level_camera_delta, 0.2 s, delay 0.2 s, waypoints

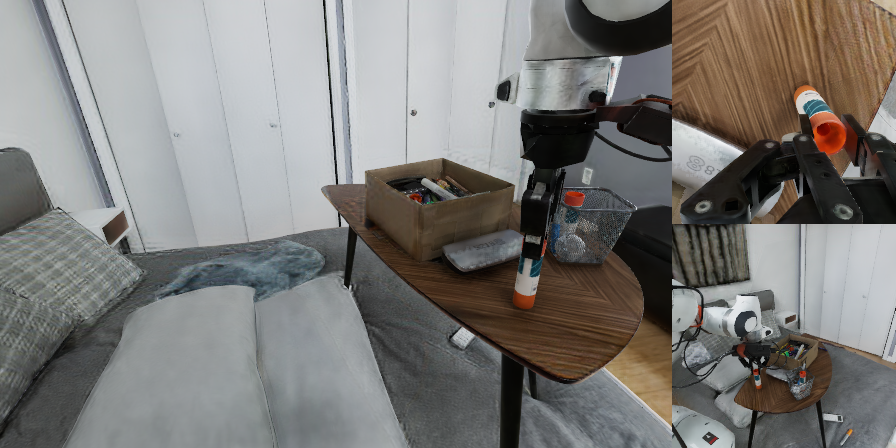R 243 232 401, 0 100 -3, -60 -2 -80, 28. Camera 335, -3 42 91, 100 6 0

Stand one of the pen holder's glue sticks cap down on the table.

R499506500503501500472
